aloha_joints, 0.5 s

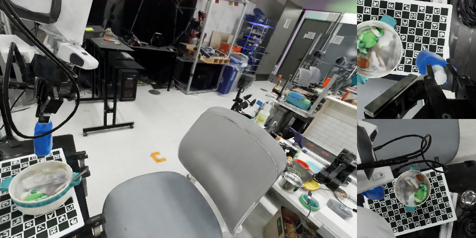R joints 5 -27 17 -160 11 116 -1, 254 111 355, -29 -6 -95, -24 97 1, 23. Camera 312 -400 657, 54 69 -49, 84 -50 22
[0.090, -0.474, 0.290, -2.784, 0.188, 2.032, -0.023, 0.26]

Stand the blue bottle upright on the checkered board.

[0.117, -0.486, 0.317, -2.897, 0.197, 2.222, -0.060, 0.00]
